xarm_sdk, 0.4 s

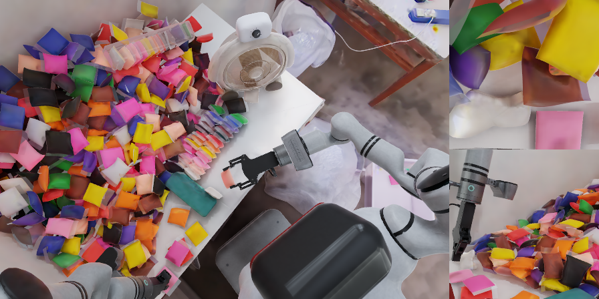R 262 -47 106, 27 93 -25, 96 -27 5, 48. L 143 277 59, -23 -5 -97, 23 -97 0, 0. Camera 180 42 849, 21 -16 -97, -61 -79 0
right.set_servo_cartesian([261.9, -46.7, 106.2, 168.2, -74.9, 85.8])
right.set_gripper_position(636)
left.set_servo_cartesian([143.2, 276.9, 58.5, -179.8, 13.8, 13.4])
left.set_gripper_position(0)

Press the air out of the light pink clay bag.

right.set_servo_cartesian([266.6, -32.4, 86.6, 168.4, -64.7, 91.3])
right.set_gripper_position(365)
left.set_servo_cartesian([147.4, 279.2, 39.0, -180.1, 14.3, 12.9])
